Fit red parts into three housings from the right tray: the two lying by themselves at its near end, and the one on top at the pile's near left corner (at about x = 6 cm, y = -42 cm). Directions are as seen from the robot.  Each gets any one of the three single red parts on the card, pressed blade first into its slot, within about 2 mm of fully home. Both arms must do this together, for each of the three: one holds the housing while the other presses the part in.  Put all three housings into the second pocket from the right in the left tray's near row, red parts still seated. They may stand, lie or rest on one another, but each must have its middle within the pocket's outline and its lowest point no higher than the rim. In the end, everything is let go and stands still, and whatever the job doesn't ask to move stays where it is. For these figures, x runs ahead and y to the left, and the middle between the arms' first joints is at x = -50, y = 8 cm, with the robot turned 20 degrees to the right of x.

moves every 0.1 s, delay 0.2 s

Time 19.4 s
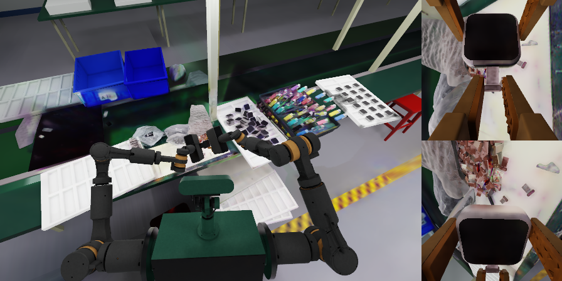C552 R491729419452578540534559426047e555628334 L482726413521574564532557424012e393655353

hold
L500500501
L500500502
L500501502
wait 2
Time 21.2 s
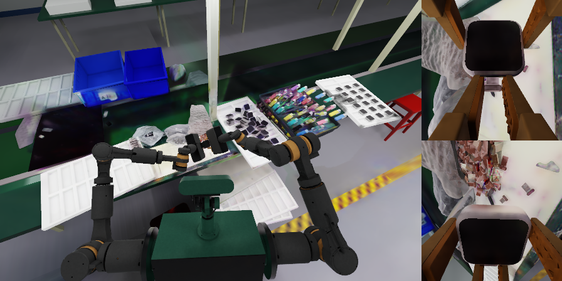C552 R491729419452578540534558426047e555628334 L483726414521574564532557424012e394655353

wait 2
L499499498500500500515
L498498497499499501515
R498502501498496506490 L498499498502505506509
R497504502495491512490 L499500499505513509500
R497505502494491514490 L498498498505515510500
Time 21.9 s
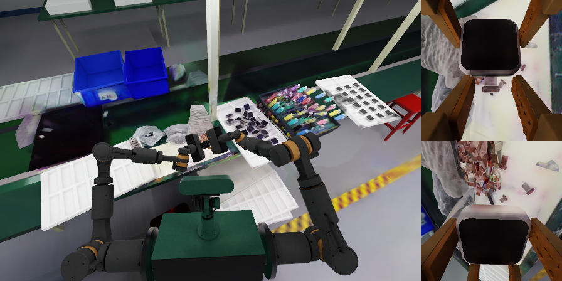C552 R490729419450578539534559427047e557628336 L483726413520575563530557423026e394655353

R499505503495492514490 L495497497505513510500
R499504503494491514490 L496497497506514509500
R498506503494491513490 L496496497506514509500
R497505503495491513490 L497497497505513510480
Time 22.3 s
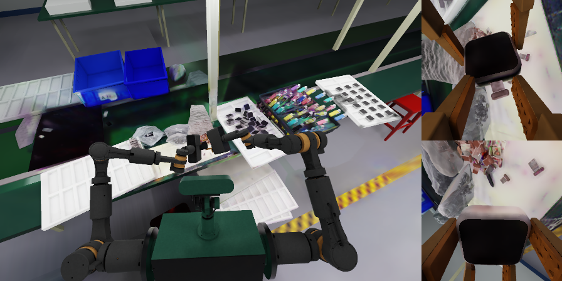C552 R487730418431568523534559427047e570635349 L482726412523573564504565424026e393652352

R497505502495490513490 L499497498505514510480
R497506503495491513490 L500498500505514509489
R497506503495491513490 L501499501506514509500
R496505501495491513490 L502501503506514510500
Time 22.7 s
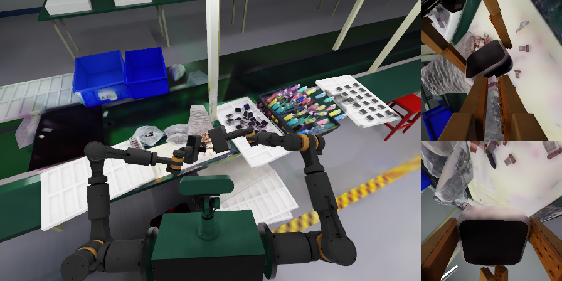C552 R485732419416554506533559426047e578649359 L481725411526572564477569432006e390650351

R496505501495491513490 L503503504505514510500
R498505502497495507490 L503504505503507505500
R500504502 L502506506
L502506505
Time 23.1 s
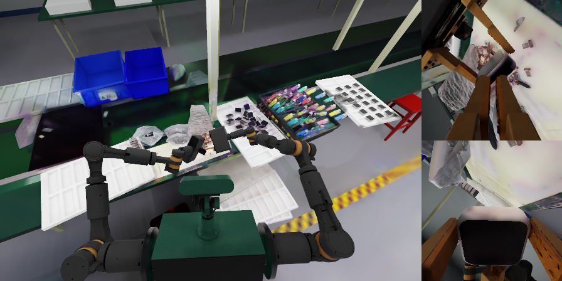C552 R485734420408537490532559426047e580666366 L483726412530571564454569445004e390649350

L502505504
L500499499502506505537
L497494494504511509537
L497494496504507506527
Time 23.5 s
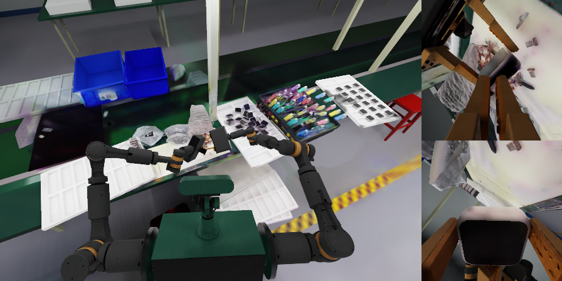C552 R485735420408538490532559426047e580667367 L484727414530571564449569448013e391649351

R499496499 L499495499504508507516
R499491497 L500494500505512511500
R499489496 L500492501506513512500
R498489496 L500493500506513512500
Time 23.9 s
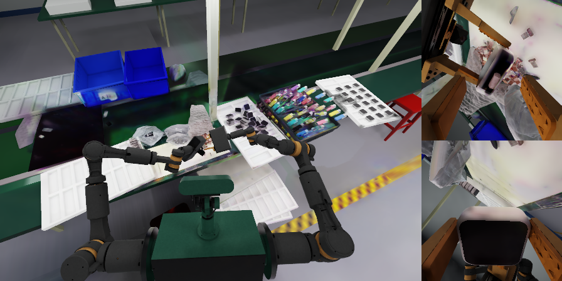C552 R484733419408537490532559426047e580666367 L482725413529571564435564458040e392646349

R498490497 L500493500507512511500
R499490497 L500493500506513511500
R498489496 L500493500506513512500
R498490496 L500493501506513511500
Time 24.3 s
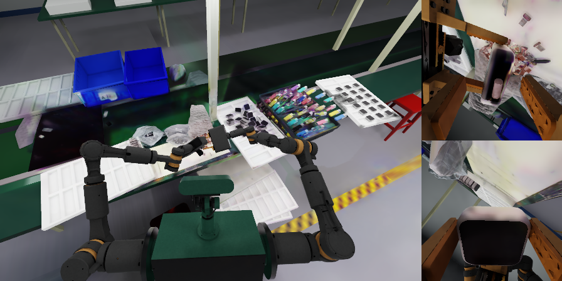C552 R483728417408537489532559426047e580662365 L482723413529571564418553478040e394641346

R499494498 L500495501503507506467
R500498500 L499497501501501501467
L500499500501500500477
L500500500500500500488
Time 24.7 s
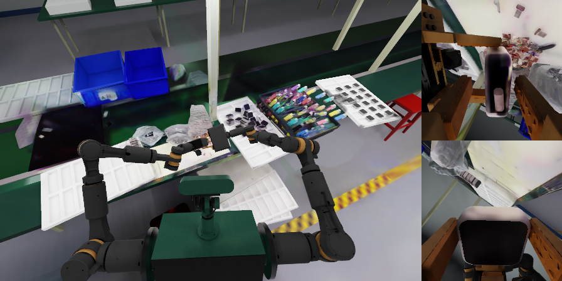C552 R482725416408537489532559426047e581659364 L482721413529571564410543493025e395637344

L500500499500500500492
L500500500500500500493
R501499500500500500523 L500500500500500500493
R502499500500500500523
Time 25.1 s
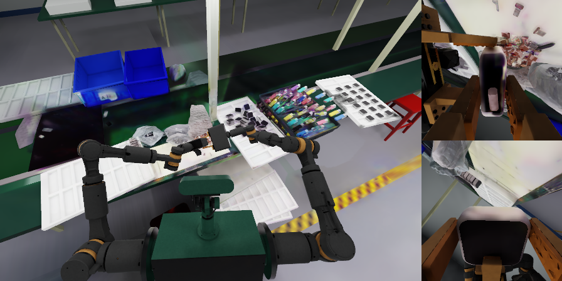C552 R483725416408537490532560426047e581659364 L482721413529571564410542493015e395637344

R506496500500500500515
R510493501
R507496501
R502499500
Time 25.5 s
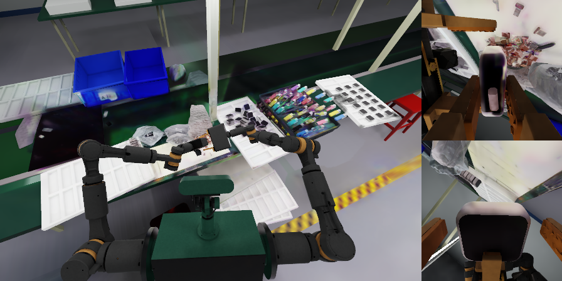C552 R483723416408537489532559426069e581658364 L482721413529571564410543493015e395637344

hold
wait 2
L496500501498497499490e497501501
L482500503495490495490e486504503
L463501504491481490490e471509505
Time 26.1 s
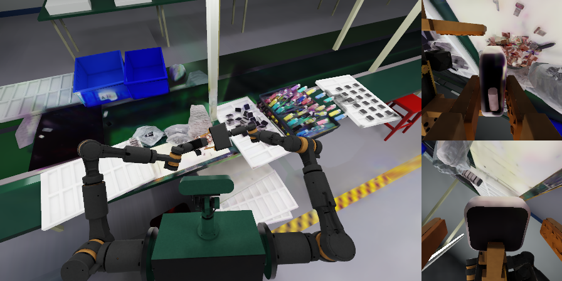C552 R484722416407536490532559426069e582657364 L482721413529571564410543492015e393638344

L445504504486471487490e458515506
L431509499482465485490e448521505
L420514491480461485490e440526501
L413519481477457485490e436531496
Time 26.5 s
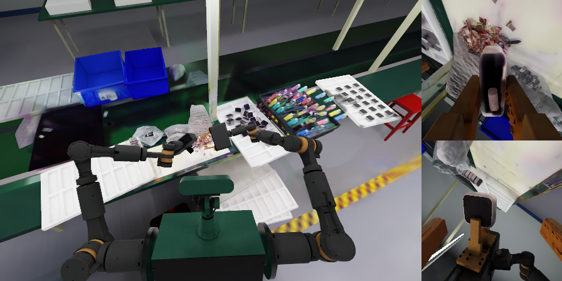C552 R484722416407536490532559426069e582657364 L463721413519577561427552456015e380642345

L412522470476457487490e436534490
L413522461477457489490e436536483
L418522452477459492490e440537478
L427519447478463494490e446535474
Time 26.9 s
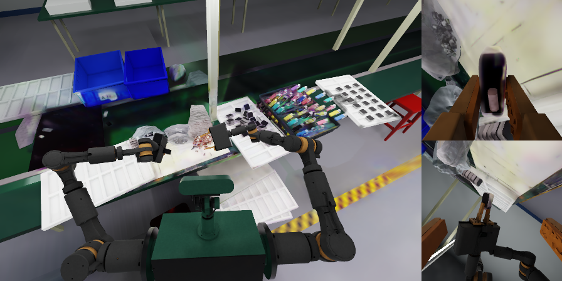C552 R484722416407536490532559426069e582657364 L422731399503593535493536407015e352657340

L440515450481469496490e456531473
L451511455485476498490e465526475
L464508465489482499490e475519479
L480504479493489499490e485511487
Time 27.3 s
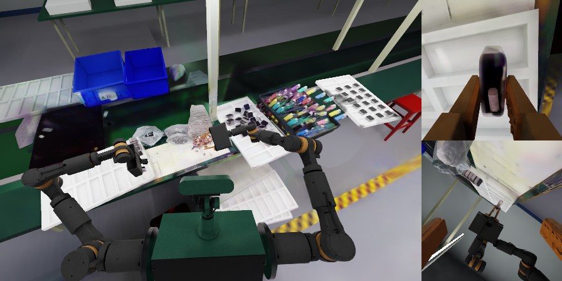C552 R484722416407536490532559426069e582657364 L398737378499600510537509408015e334668331

L493501493497497500490e495504495
hold
hold
hold
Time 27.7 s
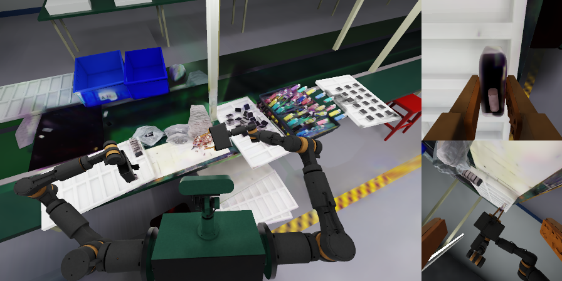C552 R484722416407536490532559426069e582657364 L390739370499600501549501413015e328673326

hold
R505500501500501496489 L500504500
R510501502499502492489 L501508501
R510500502499502491495 L500510500
R510500502500503491500 L500510499
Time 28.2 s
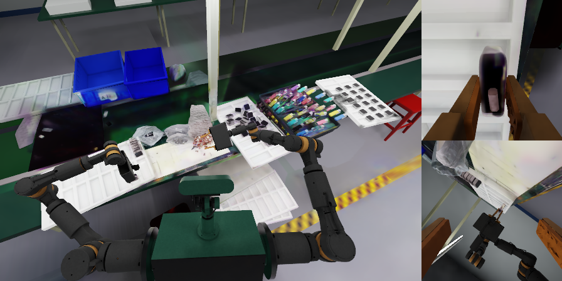C552 R487722416409541490534557425060e582654363 L390740370499600500549501413015e328674326

R510499502500503491500 L500509500
R510499502499502492500 L500509500
R511500502499502491500 L500508499
R511500502499502491500 L500507499
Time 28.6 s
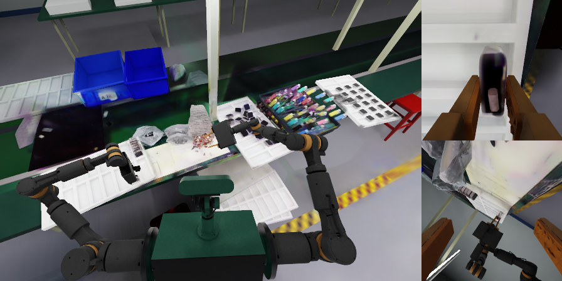C552 R491722418415552494537552423059e581648360 L390743370499600500549501413015e328675326

R510500502500502491500 L500505500
R510500502500502491500 L499504500
R510500502499502492500 L499503500
R510500502499502491500 L500502500
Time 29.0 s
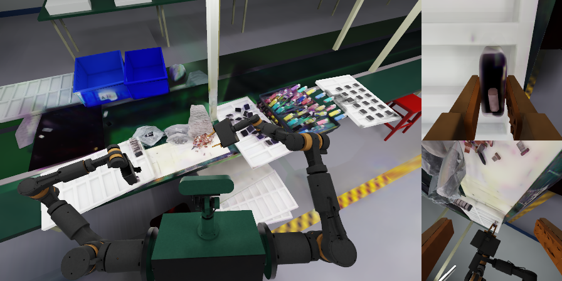C552 R496723418422563496542546422059e578644357 L390746370499600500549501413015e328677326

R510500502500502491500 L500502500500500500515
R510500502500503492500 L500501500500500500515
R510500502499503492500 L500501499499500500509
R510500502499502491500
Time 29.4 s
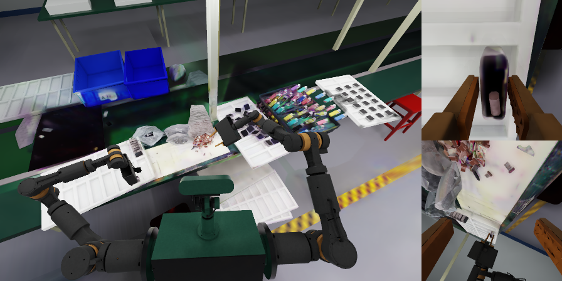C552 R500723420431573498544540420059e575641354 L390747370499600501549501413025e328677326

R510500502500502491500
R510500502500502491500
R510500502499502491500 L500497500
R510500502499502492500 L500494500
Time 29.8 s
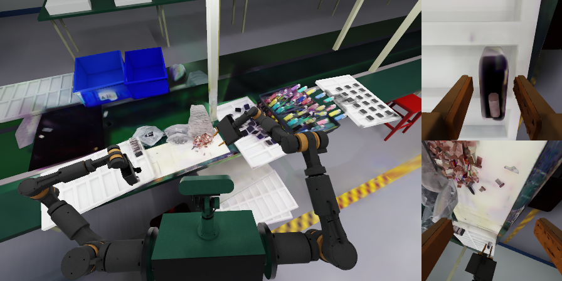C552 R505723421442581500546533418059e571639351 L390747370499600500549501413029e328677326

R510500502499502492500 L500492500
R509500501500502493500 L500491500
R506500501500501495500 L500493501
R507497501499502494500 L500491501
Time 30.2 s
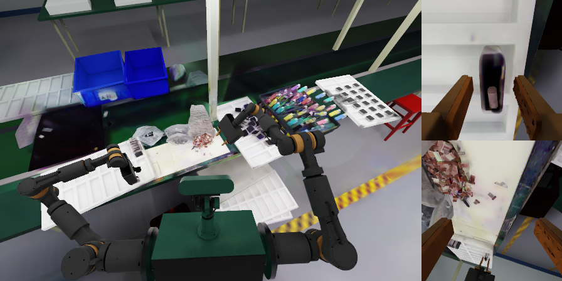C552 R510723421453588501548526416059e568639350 L391745370500600500549500413029e328676326

R509494503500502492500 L500488500
R510494502500502491500 L500487500
R510494502499502491500 L501487501
R510493502499502491500 L501488501
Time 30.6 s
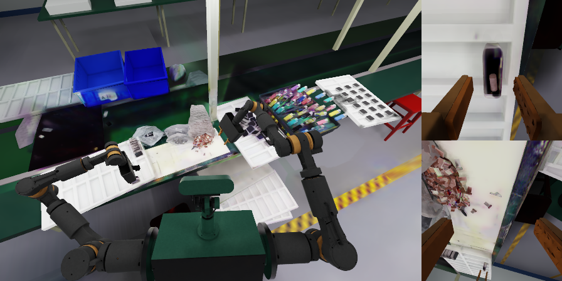C552 R513722422462593501548521415059e565639349 L391741370500600500549500413029e328674326

R510493503500502491500 L500488500
R506497501500501495500 L500493500
L500498501
hold
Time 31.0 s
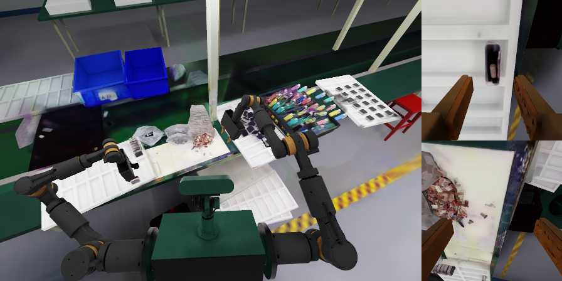C552 R518719423475597502548514413059e562641349 L391736370500600500549500413029e329672326

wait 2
R520507508501501499500e509501504
R573524524501503494500e529504513
R629543530500505488500e551510521
R657554520499506486500e563512521
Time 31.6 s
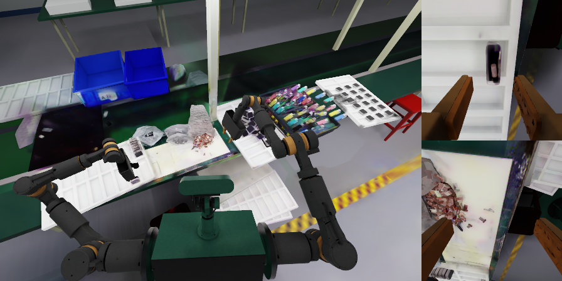C552 R525722426478597503548514413059e565642350 L391735370500600500549500413029e329672326

R645550503497504487500e559513515
R596534493496502492500e540511508
R540514495498502497500e518505503
R506502499
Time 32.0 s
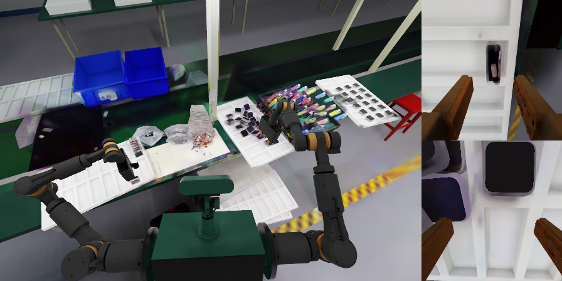C552 R585742435498600503544503410059e587646358 L391735370500600500549500413029e329672326

hold
hold
hold
L504499504502499501500e504498504
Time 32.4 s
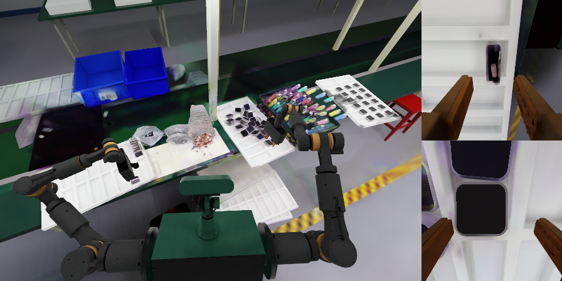C552 R591745434500600501543501410059e590647359 L391735370500600500549500413029e330671327

L514497516506497504500e516494515
L527495529510495507500e531490528
L542492536513495508500e545488536
L555490538517495507500e554488537
L561490534518495504500e557489533
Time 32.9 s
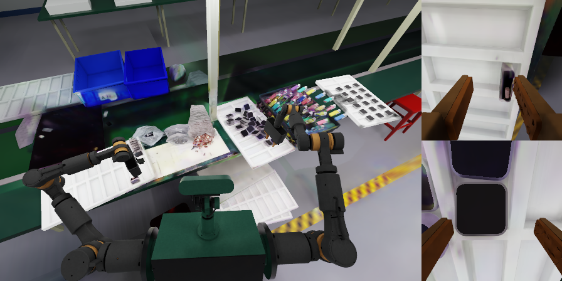C552 R591745434500600501543501410059e590647359 L398733380491599511554514417029e338668334

L562491526516497502500e555492527
L552492517513498501500e545495519
L535495509508500500500e529497511
L514499502e511499504
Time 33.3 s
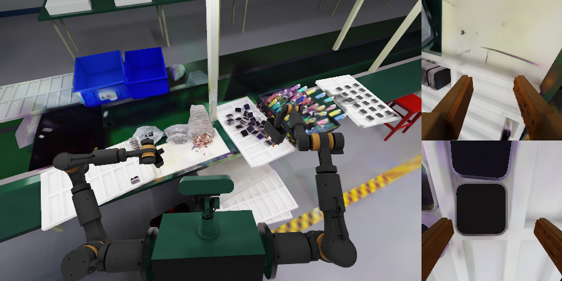C552 R591745434500600501543501410059e590647359 L425728395483592536558539429029e360664348

L502500500
hold
hold
hold
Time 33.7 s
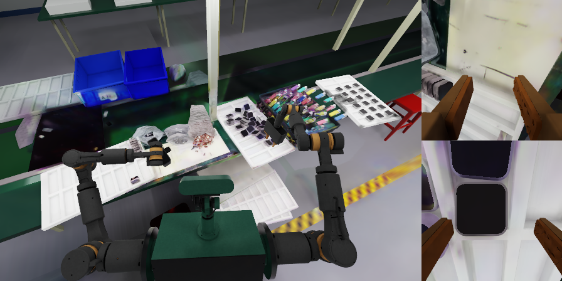C552 R591745434500600501543501410059e590647359 L428728396484591539558540429029e366664350

L503502502500498499500e502501501
L509505507502495497500e506503503
L518509513503492494500e512506505
L526513518504489491500e517509508
L532516522505486489500e522511509
L536520525505485487500e526513509
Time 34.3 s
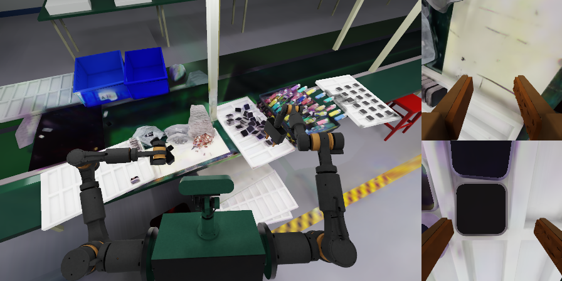C552 R591745434500600501543501410059e590647359 L435731402487590541570538439029e370666353

L539522526506484486500e528515509
L541522525506483486500e531516508
L542522524505484485500e532517507
L541521521505486486500e530517505
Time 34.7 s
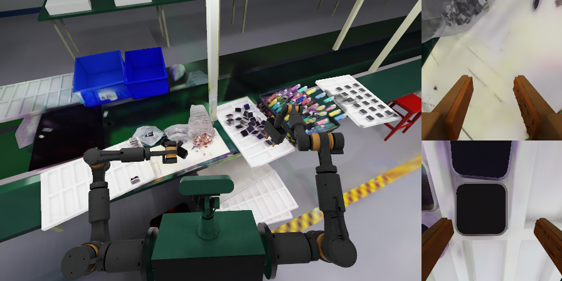C552 R591745434500600501543501410059e590647359 L449738413494588547587528460029e380671356

L539520519505487487500e529517504
L535517514504489488500e525515502
L529515511503491490500e521513501
L522511507502494492500e515510500
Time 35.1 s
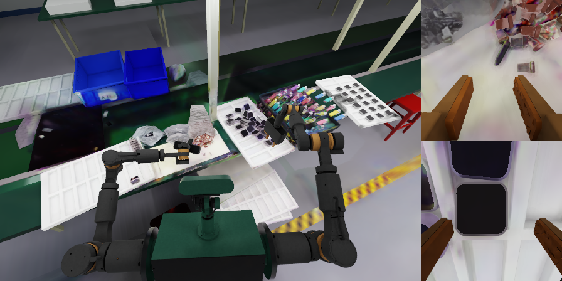C552 R591745434500600501543501410059e590647359 L467746423502584555598510482029e392678359

L512506503501497495500e508505500
L504503501e503502500
hold
hold
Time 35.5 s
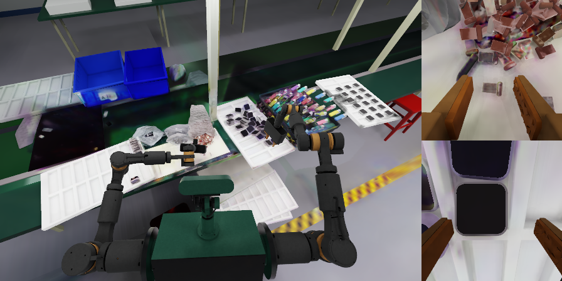C552 R591745434500600501543501410059e590647359 L474750426506582558600500490029e398681359

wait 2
R499502501 L500502501
R498503503 L500505502
R498503503 L499505502
R498503503 L499505501
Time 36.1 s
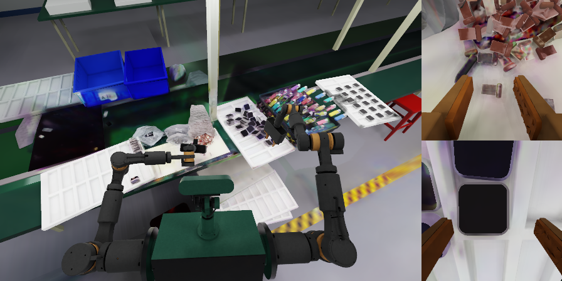C552 R591745434500600502543502410059e590648359 L474751426506582558600500490029e398682360

R498503503500499501500 L500504501
R499502502 L500503500
R500502500 L500502500
R500502500 L500502500
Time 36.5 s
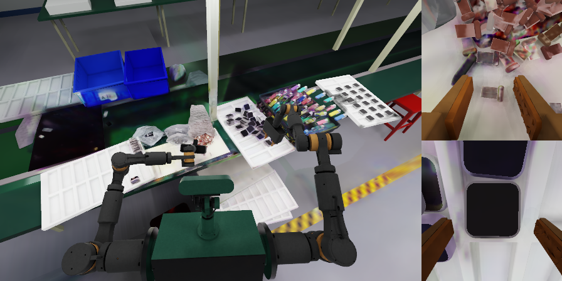C552 R589746436499600502544502410059e590650360 L474753427506582558600500490029e398683360

R500503500 L500502500
R500503500 L500502500
R500502500 L500502500
R500502500
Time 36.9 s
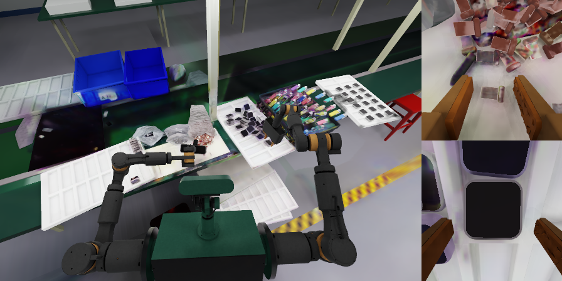C552 R589747436499600502544502410059e590650361 L474753427506582558600500490029e398683360

R500502500 L500502500
R500502500 L500502500
R500503500 L500502499
R500503500
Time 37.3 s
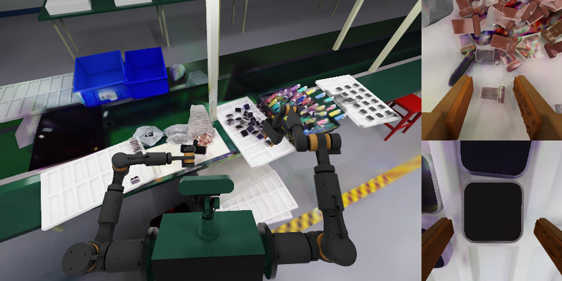C552 R589748436499600502544502410059e590651361 L474754427506582558600500490029e398684360

R500502500 L500501500
R500502500 L500502500
R500502500 L500502500
R500502500 L500502500
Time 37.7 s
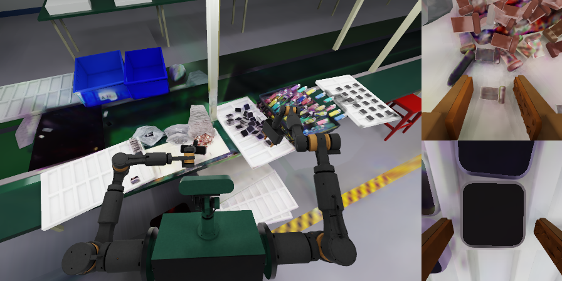C552 R589749436499600502544502410059e590651361 L474755427506582558600500490029e398684360

hold
hold
hold
hold
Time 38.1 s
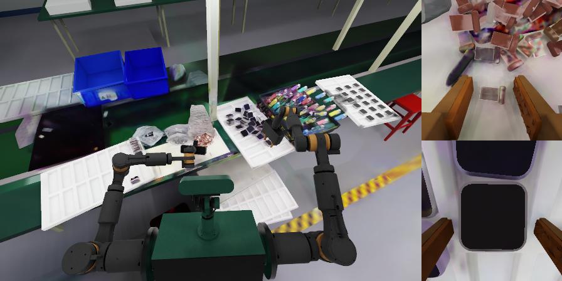C552 R589749436499600502544502410059e590651361 L474755427506581558600500490029e398684360

R500500500500500500477 L500500500500500500484
R500500500500500500477 L500500500500500500484
R500500500500500500486 L500500500500500500492
R500500500500500500490
R500497500502500495490 L499498497500507500500
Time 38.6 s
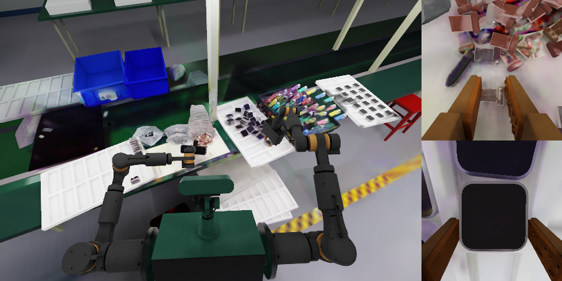C552 R589749436499600502544502410047e590651361 L474755427506581558600500490016e397684360

R500495500504500489490 L498496494500515500500
R498493500505500486490 L497498495500516500500
R498493500506500484490 L498499496500516500500
R499495498507500484490 L498500497500516500500
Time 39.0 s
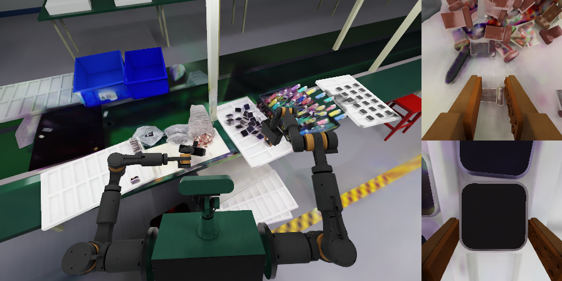C552 R589748436512599507544501410047e582648358 L474755425515582556596500473016e391684359

R499496495507499484490 L498500498500516500500
R500498493504499489490 L498501498500516500500
R502500490501500496490 L499500498500516500500
R504500489 L499500499500509500512
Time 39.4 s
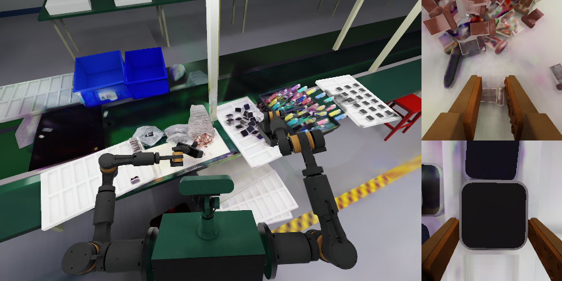C552 R588747434531594516545501411047e570644353 L474755424527582551588501452016e383685359

R505500489 L499500501500501500512
R503501494 L500500500500500500506
R502501495
R503502492
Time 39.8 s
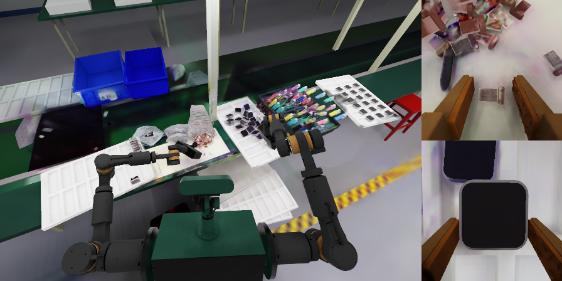C552 R591747430534593517544500410047e567641351 L474755423533582547581501442028e380685358

R502501495
R501501498 L499496501500493500500
R501503498 L499493501500486500500
R500502499 L501495500500491500500
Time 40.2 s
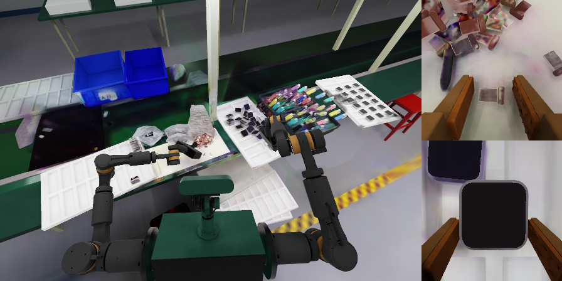C552 R592748428533593517544500410047e567640350 L474755423532582548583500444028e380685358

R500502500 L501497499500490500500
R500503500 L499497500500484500500
R500501500500500500514 L500498500500484500500
R500500500500500500512 L501499499500484500500
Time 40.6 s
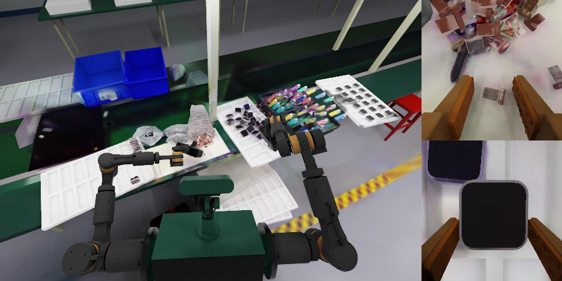C552 R592748428533593517544501410047e567640350 L473753423523582553592499462028e385683359

R500500500500500500506 L501499499500484500500
L502499499500484500500
R502501501497500506500 L501500500500484501500
R503501501494500512500 L501500499500485501500
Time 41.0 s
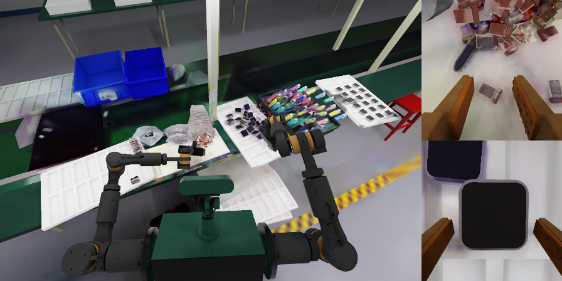C552 R592748428534593517544501410059e568640350 L473752423509582557599499486028e394682359

R504500501497501508500 L502499499501491500500
R505500502497501507500 L502500499501492500500
R502500501495500510500 L500500499500488500500
R504500502497500509500 L501499499500490500500
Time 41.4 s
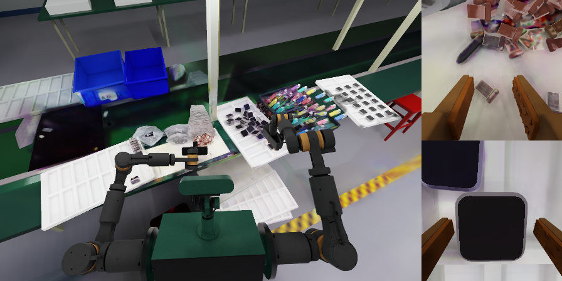C552 R593749429522597511544500410059e577640353 L473752423497582558600500506028e403682359

R504501502497501508500 L501500499500491500495
R503500501496500508500 L501500500500491500495
R503500501497500508500 L501500499500491500500
R502500501497501507500 L500500499500493500500
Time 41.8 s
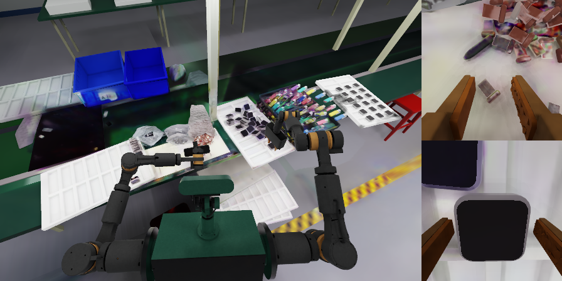C552 R594749429509599505544500410059e586642356 L473752423487582556598500522025e409682359

R503501501497501506500 L501500500500494500500
R503501501498500506500 L501500500500493500500
R502500501498500506500 L501500499500493500500
R502500501497500506500 L501500499500493500500
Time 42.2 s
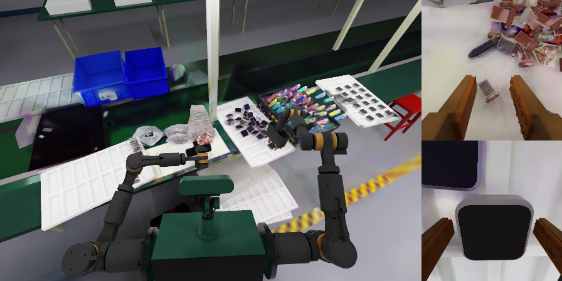C552 R595749429499600500544500410059e593646358 L473752423481582555594500533024e415682358

R502501501497500505500 L501500499500494500500
R502501501 L501500498500490500500
L501500498500484500500
L502500499500483500500
